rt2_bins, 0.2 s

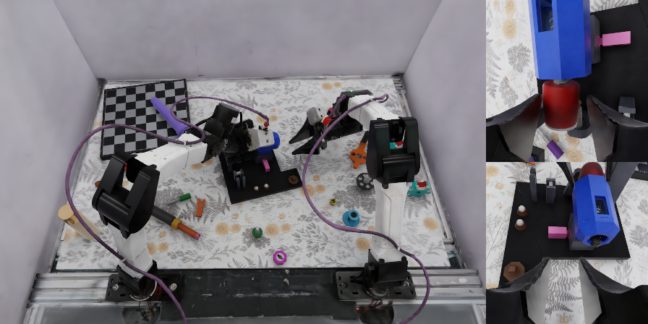R 387 -115 107, -17 96 -24, 97 21 14, 32. L 394 41 98, 43 -55 -72, -90 -17 -40, 54. Camera -181 24 963, 51 2 -86, 0 -100 -2

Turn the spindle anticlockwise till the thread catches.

0 128 128 128 128 128 128 167 128 128 128 128 129 128 108
